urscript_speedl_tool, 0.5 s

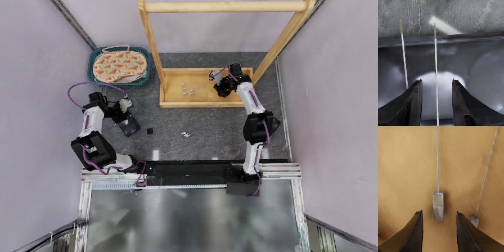R 195 967 422, -43 87 24, 50 0 87, 27. L -368 952 266, 42 87 25, 55 -2 -83, 24. Camera 1004, 0 98 21, 100 0 0

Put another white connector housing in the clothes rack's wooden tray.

speedl(in_tool([0.093, -0.144, -0.103, -0.11, -0.26, 0.89]), a=5) # right
rq_move(154) # right
speedl(in_tool([0.000, 0.000, 0.000, 0.00, 0.00, 0.00]), a=5) # left
rq_move(182) # left
